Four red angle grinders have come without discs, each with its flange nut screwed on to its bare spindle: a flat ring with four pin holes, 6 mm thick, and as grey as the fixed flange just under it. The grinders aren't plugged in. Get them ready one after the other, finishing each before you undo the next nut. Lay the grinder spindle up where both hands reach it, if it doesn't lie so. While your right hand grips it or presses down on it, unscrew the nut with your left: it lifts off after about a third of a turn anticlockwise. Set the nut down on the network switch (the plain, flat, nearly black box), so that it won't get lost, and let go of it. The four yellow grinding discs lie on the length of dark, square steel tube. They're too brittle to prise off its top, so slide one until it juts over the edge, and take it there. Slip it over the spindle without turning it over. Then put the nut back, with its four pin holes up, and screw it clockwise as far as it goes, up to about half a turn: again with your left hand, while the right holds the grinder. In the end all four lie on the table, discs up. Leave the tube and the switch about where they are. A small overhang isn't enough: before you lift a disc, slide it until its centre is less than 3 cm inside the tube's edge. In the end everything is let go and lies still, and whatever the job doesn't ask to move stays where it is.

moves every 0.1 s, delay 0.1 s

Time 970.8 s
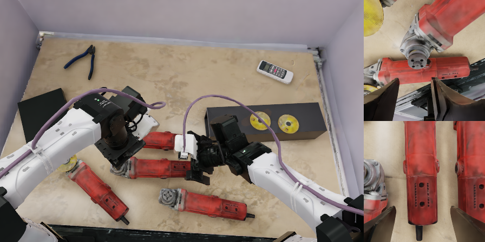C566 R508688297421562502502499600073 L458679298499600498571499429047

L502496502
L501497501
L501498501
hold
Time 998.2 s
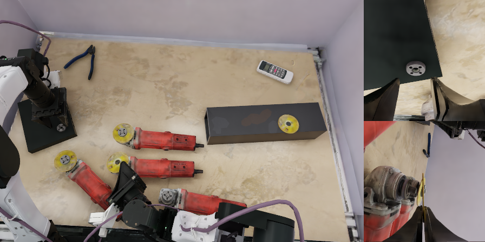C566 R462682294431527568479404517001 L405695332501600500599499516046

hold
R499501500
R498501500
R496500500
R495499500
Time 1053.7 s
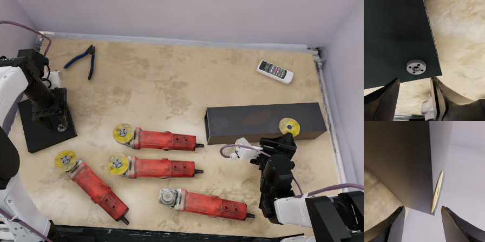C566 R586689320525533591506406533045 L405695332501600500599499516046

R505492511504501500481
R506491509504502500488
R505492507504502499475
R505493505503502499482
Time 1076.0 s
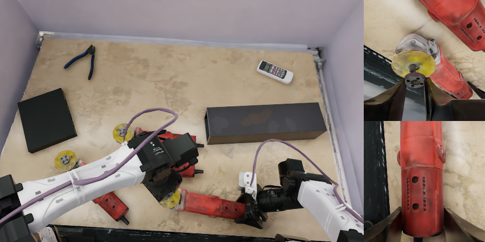C566 R546701266419558495516530594050 L496682276498600499574502568027

L497505498
L498503499
hold
hold
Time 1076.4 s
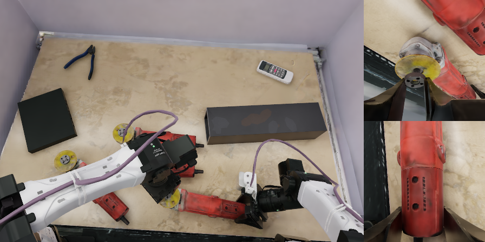C566 R546701266419558495516530594050 L495684275497600499574503568027

hold
hold
hold
hold
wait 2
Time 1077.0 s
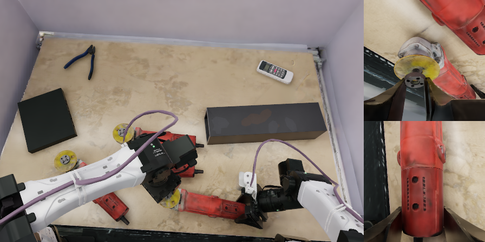C566 R546701266419558495516530594050 L495684275497600499574503567027

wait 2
L500499499
L501499499500501499490
L502499499
L503499498
L503499499
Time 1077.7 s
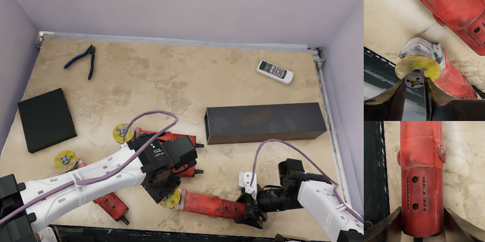C566 R546701266419558495516530594050 L495684275497600499575503567027

L503500498499501500490
L502501498
L502502498
L503503499
L503504499499500501490
L502506498
L502507498498500502490
L502507498
L502507498498500502490
L502507498
L502507498
L502507498
L502507499
L502505499
L502503499
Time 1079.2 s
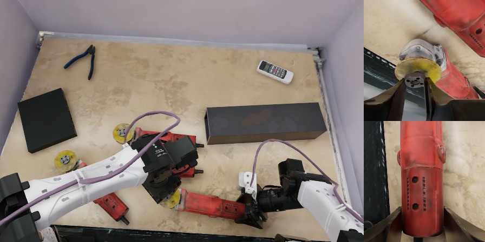C566 R546701266419558495516530594050 L495685275496600498575504566027

L502503499
L502503499
L502503499
L502503499
L502503499
L501503499
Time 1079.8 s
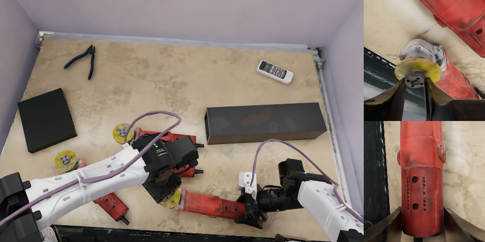C566 R546701266419558495516530594050 L495685275495600498575505566027

L501503499
L501503499
L501503499
L499498498499500501490
L498494497499500502490
L499489501
L500485505500500499490
L499485507
L497484508501499497490
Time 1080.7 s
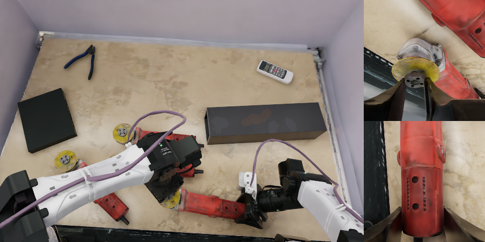C566 R546701266419558495516530594050 L496685275494600497575507566027

L497487506
L496490505
L497491503
L497492501501500499490
L497492500
L497493500
L497492501
L497492501
L497492500
L497492500
L497492500
L497493500
L497493500
L497493500
L497494500
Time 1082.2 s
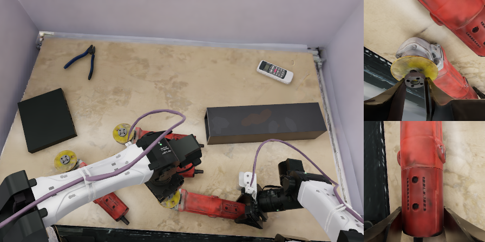C566 R546701266419558495516530594050 L496684276496600497575505566027

L498496500
L498500499
L499502500
L500502500
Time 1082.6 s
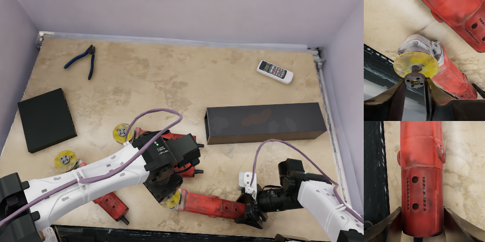C566 R546701266419558495516530594050 L496683275496600498575505566027

L500502500
L500502500
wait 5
L500502500
L501503499
L501505499499501501490
L501507499
L501508499499501502490
L501509499
L501509500
L501509500498500502490
L501509500
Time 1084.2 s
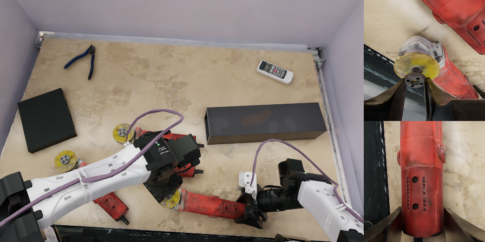C566 R546701266419558495516530594050 L496684275495600497575506566027

L501510499498501502490
L501508500
L501507500
L501506500
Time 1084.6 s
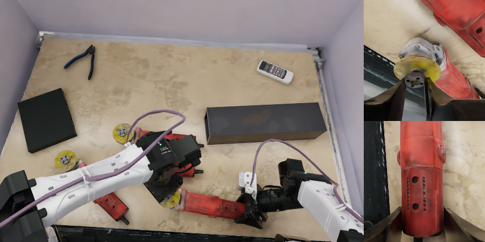C566 R546701266419558495516530594050 L495685275493600496575508566027

L501505500
L501505500
L501505500
L501505500
L502503500
L501501501
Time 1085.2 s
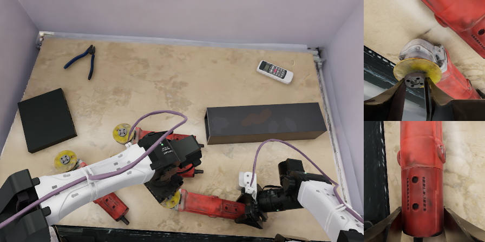C566 R546701266419558495516530594050 L496686275493600495575509565027

L501500501
L500500500
hold
L501502501503500496490
L501505501506500491490
L500506501506514491490
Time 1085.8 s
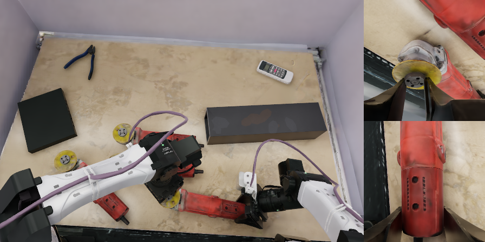C566 R546701266419558495516530594050 L496687275497600497576504565027

L499507500504528494490
L499508500501546499490
L498508500501559501490
L499508500500568502490
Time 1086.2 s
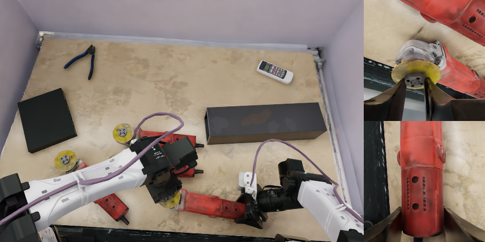C566 R546701266419558495516530594050 L496687275502600500592499539027

L498508500501572502490
L497507500501574502490
L497506500501575502490
L497505500502576503490
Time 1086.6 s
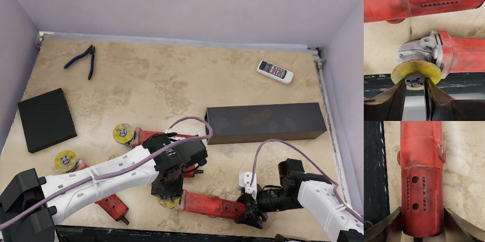C566 R546701266419558495516530594050 L496687275502600499597498474027

L498504500502577502490
L498503500502578502490
L499501501501577502490
L499500501501571502490
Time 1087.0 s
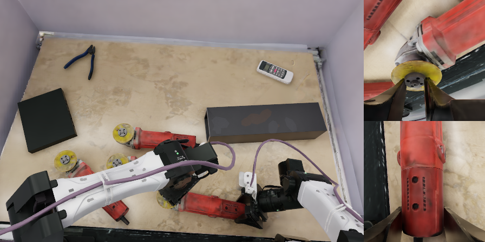C566 R546701266419558495516530594050 L497687275502600499550498413027

L499499501501565502490
L499499501501546502490
L499499501500529502490
L500500501500518501490
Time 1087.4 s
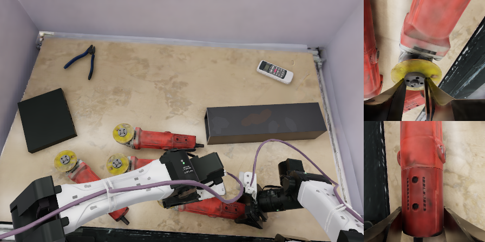C566 R546701266419558495516530594050 L496687275501600499513499401027

L500500501500512501490
L500500501501509501490
L501500501501508501490
L501500501501506501490
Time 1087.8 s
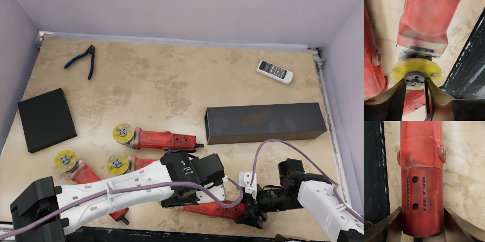C566 R546701266419558495516530594050 L496687275501600498507498400027

L501500501501504500490
hold
hold
hold
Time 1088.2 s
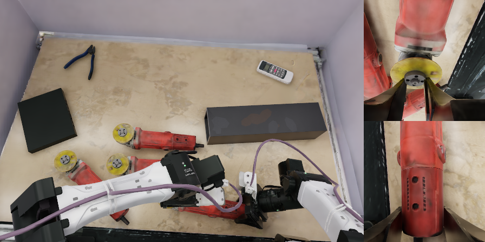C566 R546701266419558495516530594050 L496687275500600499502499400027

hold
R500500500500500500524 L501500501500498500521
R500500500500500500524 L501500501500498500521
R500500500500500500523 L501500501500498500520
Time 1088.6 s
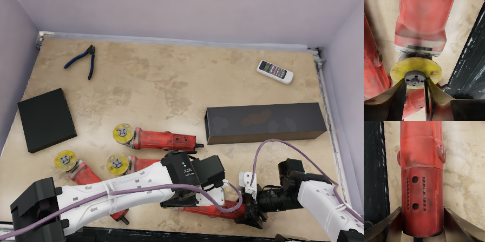C566 R546701266419558495516530594072 L496688275499600499502499400045

L502499500
L502498500
L502498500
L502499500
R499492494496500500500 L499494499499498500500
R499484489491500501500 L496490498499498501500
R500472500495500500500 L498484498
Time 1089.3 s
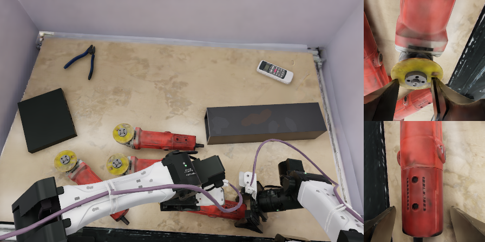C566 R546700265419558494516532593073 L496687276499600499502499400047

R502462514501500500500 L498480499500499500500
R502464510500500500500 L495480497499499502500
R501472497495500500500 L489482495498499504500
R500471497495500500500 L483474491498499504500
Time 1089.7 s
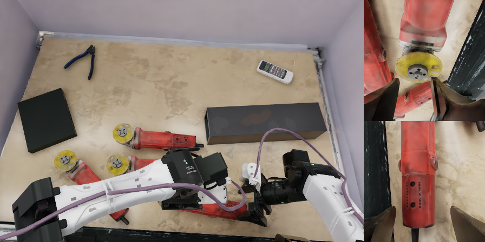C566 R546691270419558495516530594073 L497683276499600499503499400047

R500465507499500500500 L479464489498499504500
R493454521504500500500 L475453487499499501500
R485449524503500500500 L473443486501499498500
R479456515 L475445486502499496500
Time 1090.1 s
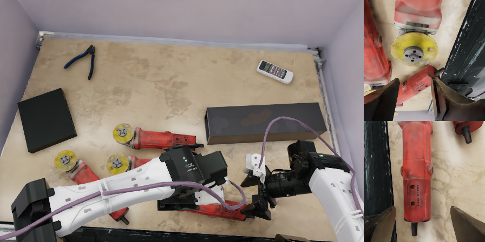C566 R546681276419559498516525595073 L492676274495600497503498400047

R477463507495501501500 L478450487502499495500
R483475501493503501500 L484466490501500496500
R488482499494503501500 L487478492
R492487499496503502500 L491486494
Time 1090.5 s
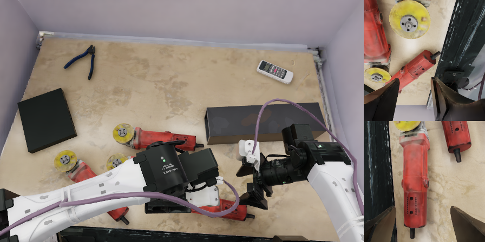C566 R541673279420560496516528595073 L488666272499600499503499400047

R494490499498502502500 L493488495
R495491499 L495488496
R495491499 L496488496
R495491499 L496488497501500497500
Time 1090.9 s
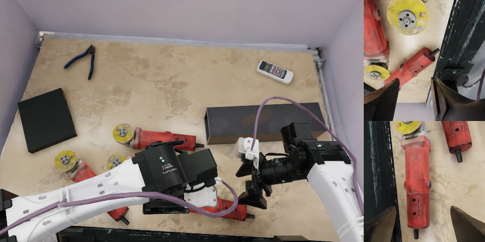C566 R541673279420560495517530594073 L487665272498600499503499400047

R495491499 L496488497501500497500
R495492499 L496489497501500497500
R496494500 L497491497
R498497499 L499495498
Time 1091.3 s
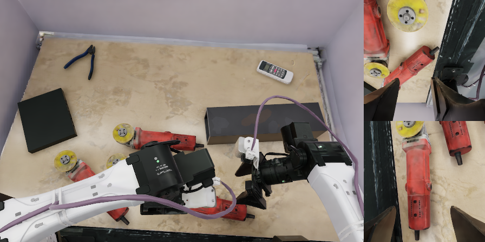C566 R540671279419559496517529594073 L486662271500600500503500400047

hold
L501503500
L501503500
L501503500
L501503500
L501503500
L501503500
L501503500
L501503500
L501503500
L500503500
L500502500
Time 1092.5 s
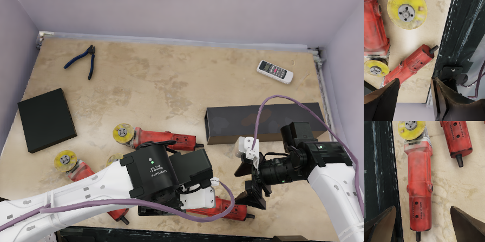C566 R540671278419558496517530594073 L486662271500600500503500400047

hold
hold
hold
hold
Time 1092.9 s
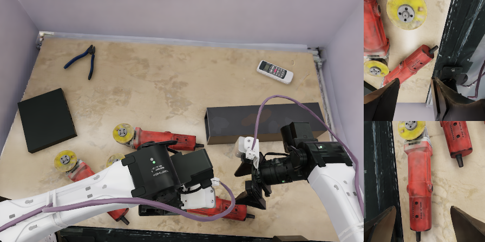C566 R540671278419558496517530594073 L486662271500600499503499400047

hold
hold
hold
hold
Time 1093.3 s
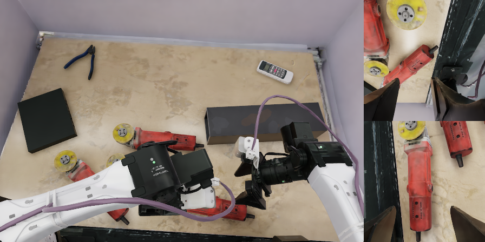C566 R540671278419558496517530594073 L486662271500600499503499400047

done
